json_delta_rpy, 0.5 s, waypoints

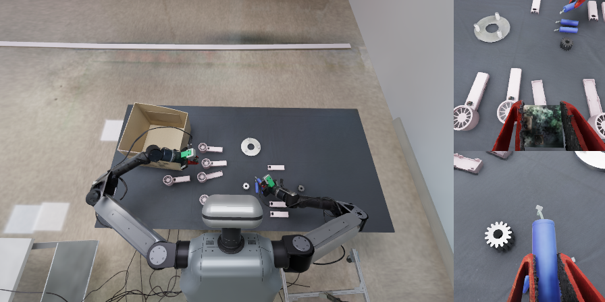R 341 -205 104, 54 50 -68, 61 -79 -9, 19. L 431 175 268, 8 -76 -65, -99 -10 0, 27. Camera 73 28 1246, 39 -2 -92, -1 -100 2

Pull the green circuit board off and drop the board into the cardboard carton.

{"right": {"position": {"x": -11.9, "y": -52.8, "z": -30.0}, "rotation": {"roll": 1.6, "pitch": 2.5, "yaw": -28.4}, "grip": 0.00}, "left": {"position": {"x": 70.7, "y": 127.0, "z": 36.1}, "rotation": {"roll": -1.9, "pitch": -0.9, "yaw": 6.1}, "grip": 0.00}}
